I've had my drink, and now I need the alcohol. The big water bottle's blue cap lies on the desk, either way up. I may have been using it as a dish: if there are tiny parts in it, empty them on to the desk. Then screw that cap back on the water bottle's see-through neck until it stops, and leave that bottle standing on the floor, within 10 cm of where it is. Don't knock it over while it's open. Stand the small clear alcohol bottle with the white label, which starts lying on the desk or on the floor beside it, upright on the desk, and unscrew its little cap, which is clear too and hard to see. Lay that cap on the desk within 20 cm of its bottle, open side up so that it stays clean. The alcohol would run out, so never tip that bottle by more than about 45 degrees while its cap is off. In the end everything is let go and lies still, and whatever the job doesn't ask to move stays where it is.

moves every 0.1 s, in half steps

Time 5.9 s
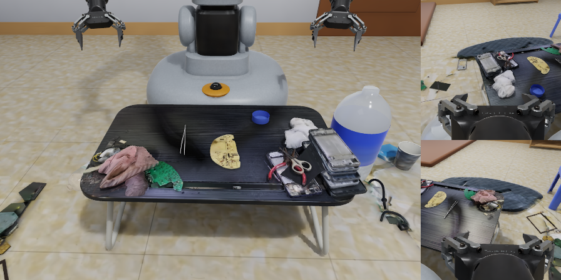C536 R420569455516560422402502481102e436525598 L584570447475559424405499531102e573533590

R518506496500496498477
R538510489498490496478
R564516483498484492483e456488495
R580522480498480490495e444490489
R604532480498474490500
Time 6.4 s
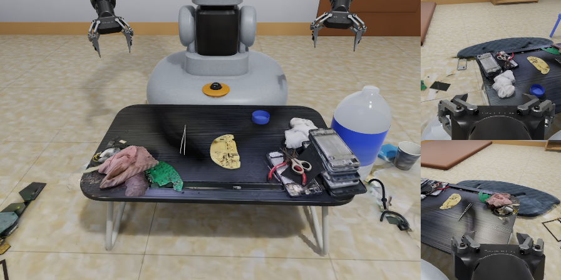C536 R433572451528558423405506469080e429525596 L584570447475559424405499531102e573533590

R615536475498472488500
R627534471498470488500
R631532469496470490500
R635530471496470490500e455542437
R635530471498468492500e456546429
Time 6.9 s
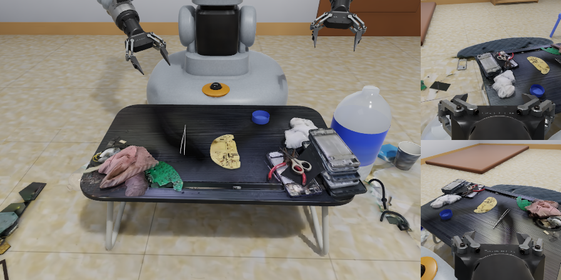C536 R464581445551553432416513447080e420534584 L584570447475559424405499531102e573533590

R635530475498468496500
R635528473496468498500
R635528475496466500500
R635528475496466502500
R629524475494468504500
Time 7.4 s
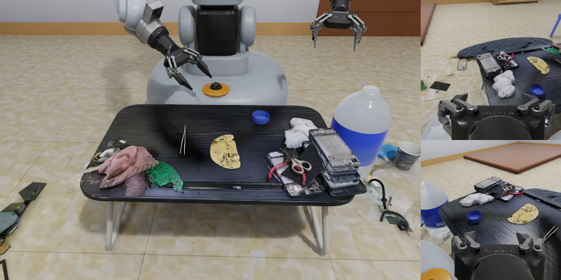C536 R495589439567552447434510425080e416547563 L584570447475559424405499531102e573533590

R626522477494468506500
R608520482494472508500
R594514482494476508500
R572512488496482506500
R556508491496486504500
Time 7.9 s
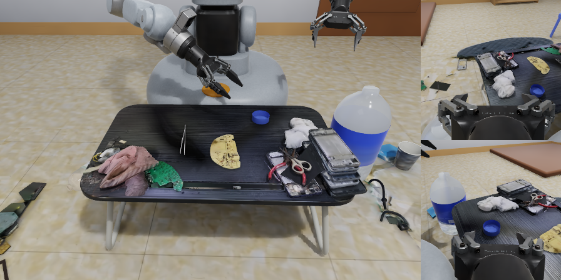C536 R518593434573555459450503413080e419556544 L584570447475559424405499531102e573533590

R528506495498492502500
R510500498
hold
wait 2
R510512496
R520522492
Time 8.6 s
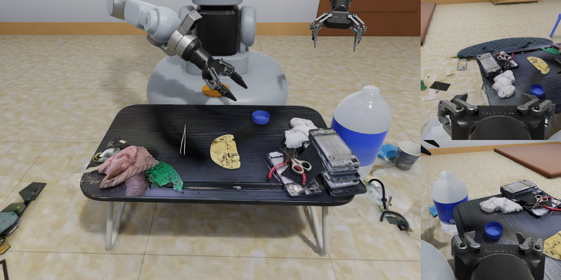C536 R521595434574555461452502412080e421557540 L584570447475559424405499531102e573533590

R530536487
R534540483
R540546481
R542546479
R540542481
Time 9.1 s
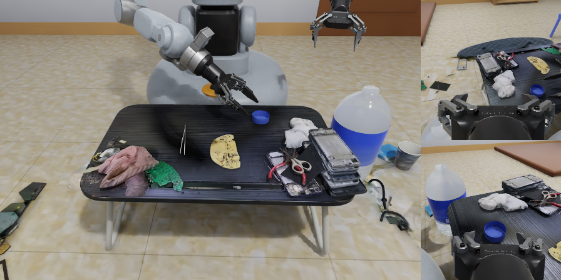C536 R529605429574555461452502412080e428560535 L584570447475559424405499531102e573533590

R536536483
R528524485
R522516489
R512508492498500502460e494500480
R510506496498500502460e488498482
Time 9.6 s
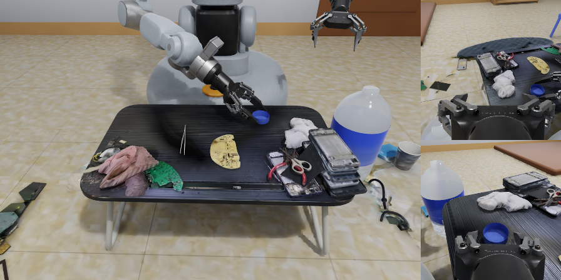C536 R535609427574555461452501412061e432561531 L584570447475559424405499531102e573533590

R504504498500500502464
R502504500502500500483
R498502500500500500487
R498502500500500500487
R500502500500500500487
R500490500
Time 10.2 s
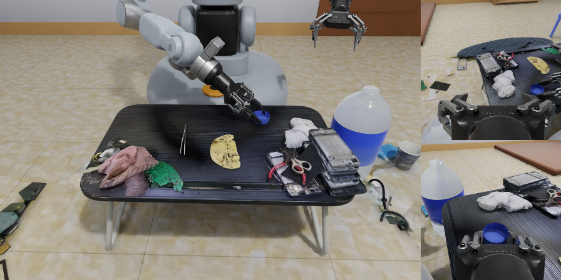C536 R535609426574555461452501412048e430561530 L584570447475559424405499531102e574533590

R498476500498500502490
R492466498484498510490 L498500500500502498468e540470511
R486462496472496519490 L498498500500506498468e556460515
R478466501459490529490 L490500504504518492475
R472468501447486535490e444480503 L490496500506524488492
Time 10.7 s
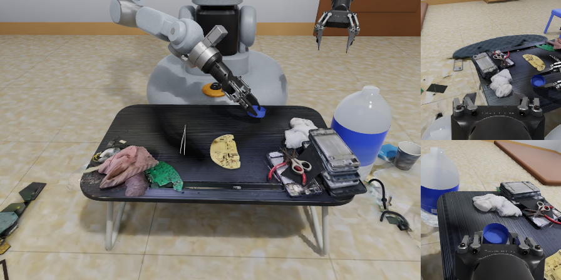C536 R530603424565557450458473414045e424559531 L583569447471561426408502538071e585527589

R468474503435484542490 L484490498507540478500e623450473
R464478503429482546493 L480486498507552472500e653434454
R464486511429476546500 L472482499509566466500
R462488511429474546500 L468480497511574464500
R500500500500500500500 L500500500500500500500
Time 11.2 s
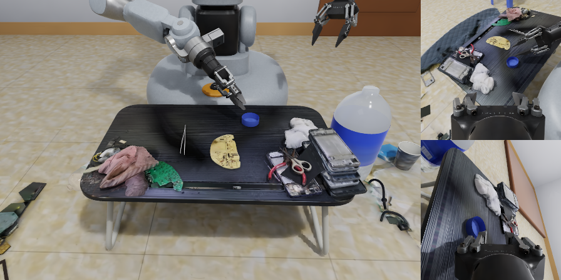C536 R521599424556545430489421440035e409552531 L577566446458574447436517575070e617514576

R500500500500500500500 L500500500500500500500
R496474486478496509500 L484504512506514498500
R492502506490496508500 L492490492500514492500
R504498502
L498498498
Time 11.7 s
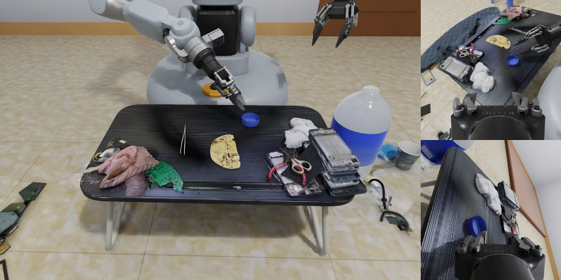C536 R520597423555543429491418444035e409552531 L577566447458575450438516577070e617513576

L496498498
L496498498
R498496504508502492540
R496496510518506484540
R488498514527510475534
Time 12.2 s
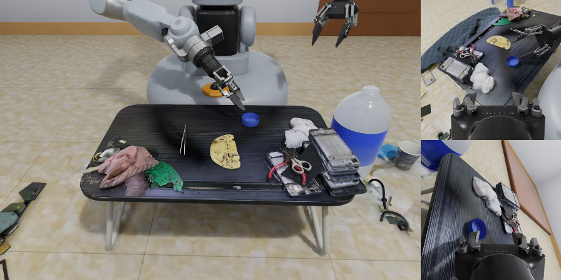C536 R520597424557544431483424437069e409552532 L576566447458575450438516577070e618513576

R486498518533512469515
R480496520541516461506
R479496525547518455500
R477494523549520453500
R476496521547520453500
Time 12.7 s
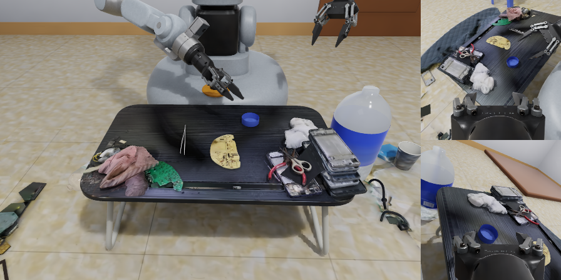C536 R517596430566547441451467419079e411551542 L576566447457575450438516577070e618513576

R478496517539518459500
R478500515533516465500
R484502512525512473500
R486504508520508480500
R492504504510504490500
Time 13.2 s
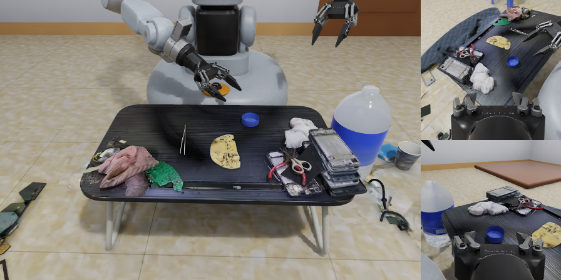C536 R514595434572543445439501421079e413551549 L576566447457575450438516577070e618513576

R492504500e510502512
Re510502510
hold
hold
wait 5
R510510494
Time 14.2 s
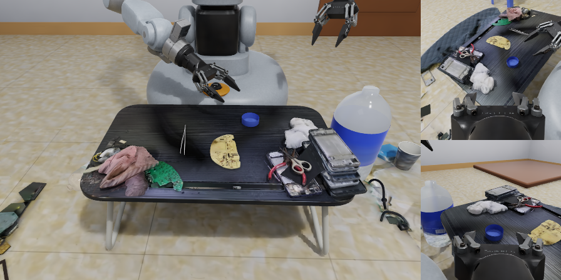C536 R514596433572543445438502421079e415552550 L576566447457575450438516577070e618513576

R518522488
R526534481
R529540475
R535542471
R537542469
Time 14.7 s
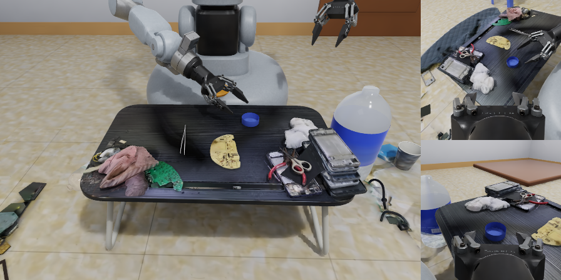C536 R521604429572543445438502421079e421556545 L576566447457575450438516577070e618513576

R535534471
R531530473
R526520479
R520514484
R512506488500502500460
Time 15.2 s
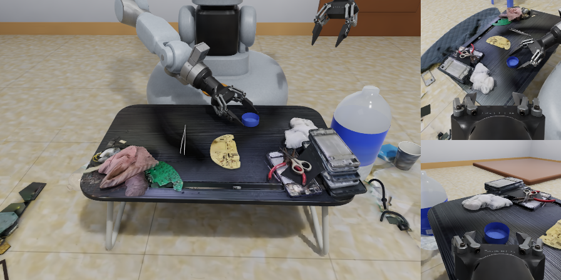C536 R527610424572543445438502421075e427559540 L576566447457575450438516577070e618513576

R508504492500502500460
R504504496500500500465
R502502498500500500484e492498490
R500502498500500500487
R498502498500500502487
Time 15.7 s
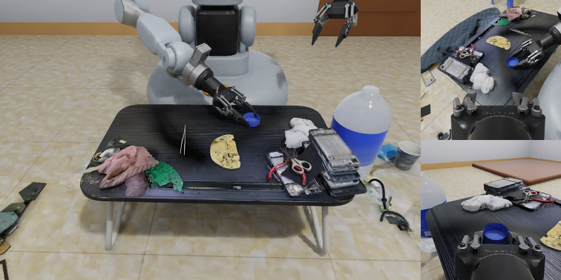C536 R528610423572542444438503422048e427560539 L576566447457575450438516577070e618513576

R498502498500500502487
hold
hold
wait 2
R498488500
R498476500498500502490
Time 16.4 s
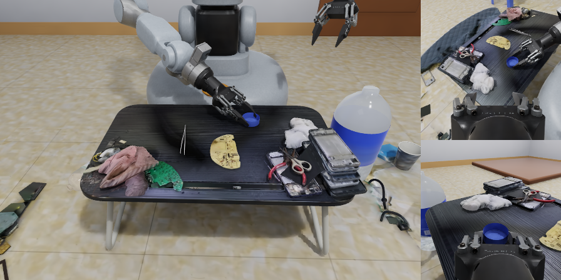C536 R527609423571543444438502422048e426559538 L576566447457575450438516577070e618513576

R494464498486498510490
R490462500474494521490
R484466504461490533490 Le510484500
R478468505451488543490 Le512480500
R474472505441484549490
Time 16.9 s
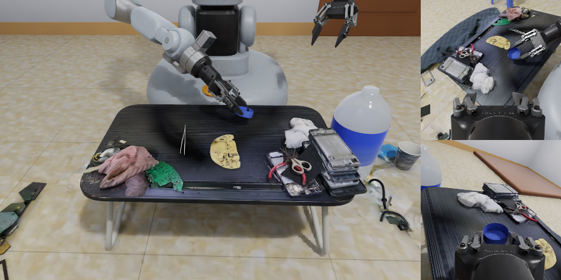C536 R521602422562543434448459425048e418556538 L576566447457575450438516577070e619510575

R474474505435480554490
R472482507433478554490 L498498498502502502500
R472482509433476552490 L494498496504502504500
R468488509433474552490 L482498494514506508500e549474451
R466492509433472552490 L468498495522510513500e568464424
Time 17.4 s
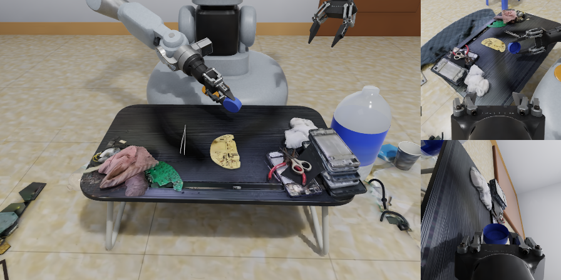C536 R512595422559526423495407464048e404548534 L572565447452576456440508580070e625507567

R466494509435468550490 L452496489532516515500
R464494507435466550490 L436494487540520519500
R462494503435464548490e459466473 L422490480542522517500
R462494503435462548490e463466471 L415496478542518517500e567358296
R458494501435460546490 L409506474538510513500e533294275
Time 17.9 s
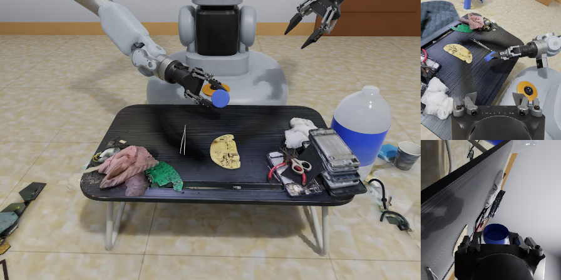C536 R505592424575510435537412529048e393540527 L550561443433574492456470584070e642487527

R456492497435458546490 L411522474538502507500
R456492497437454545490 L405536474536494501500
R456488495439452545490 L399546470534490499500
R456486493441452541490 L387548471532484499500
R460486493443452539490 L385548461530480497500
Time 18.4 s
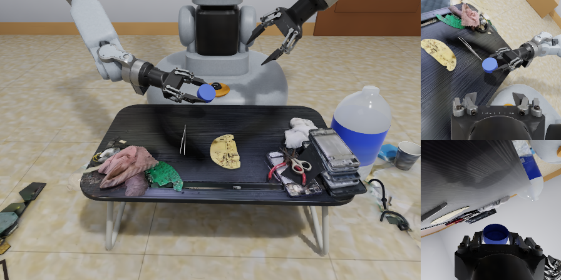C536 R495589426593515467536461585048e385530515 L523568435430571506450445567070e628458479

R464488493451456535490 L387548463528480497500e405506368
R468486491457460531490 L391548463524482495500e403514386
R476490493467468525490 L409546468518484494500
R480490492474476519490 L419538472516484496500
R490494496486486510490 L439530477512486496500
